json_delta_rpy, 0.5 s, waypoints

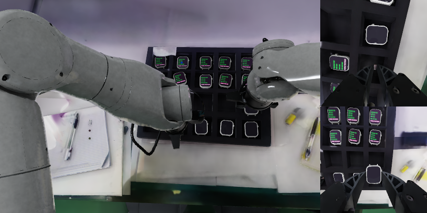R 336 -144 80, 0 0 -100, 0 -100 0, 37. L 290 66 20, 0 0 -100, -99 -10 0, 16. Camera 137 -2 846, 26 14 -96, 3 -99 -14

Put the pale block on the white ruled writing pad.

{"right": {"position": {"x": -0.2, "y": -0.1, "z": -0.2}, "grip": 0.34}, "left": {"position": {"x": 0.5, "y": -0.1, "z": -2.9}, "rotation": {"roll": 0.0, "pitch": -0.1, "yaw": 0.0}, "grip": 0.17}}
